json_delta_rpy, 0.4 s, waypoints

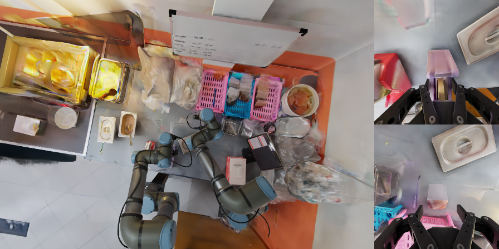R 608 15 73, 0 0 -100, -18 98 0, 88. L 312 213 63, -38 -6 -92, -1 -100 7, 59. Camera 469 109 1449, 5 1 -100, 16 -99 0

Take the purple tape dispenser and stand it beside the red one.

{"right": {"position": {"x": 0.1, "y": 0.0, "z": 0.0}}, "left": {"position": {"x": -0.3, "y": 0.0, "z": -1.9}, "grip": 1.00}}
